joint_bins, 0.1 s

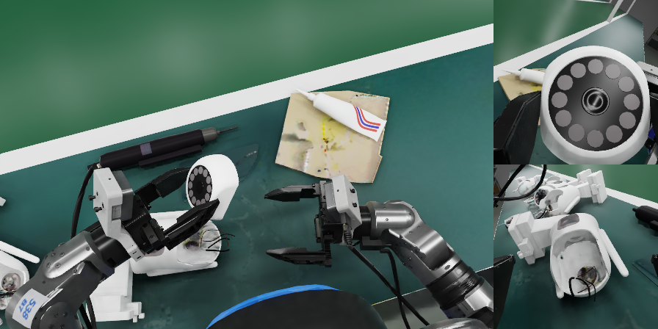R joints 3 -38 11 -20 45 6 54, 191 -45 123, 27 96 -1, 93 -26 -27, 81. L joints -25 36 20 -32 -75 71 -26, 243 41 213, 32 -95 -4, -84 -31 45, 62. Camera 109 18 691, 29 -9 -95, -28 -96 0

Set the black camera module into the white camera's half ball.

133 128 131 123 113 124 122 255 119 146 109 126 147 121 111 66
